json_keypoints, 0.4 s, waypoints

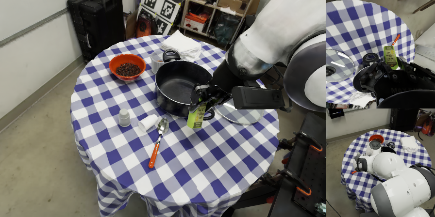R 534 202 189, 20 21 -96, 51 81 29, 40. Camera 456 516 573, 32 -50 -80, -75 -65 11
{"arm": {"points": [510.2, 176.1, 303.3, 518.9, 177.2, 179.9, 549.7, 225.9, 197.2]}}

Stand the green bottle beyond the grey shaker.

{"arm": {"points": [577.7, 224.7, 297.9, 623.9, 216.8, 187.0, 632.0, 234.9, 190.9]}}
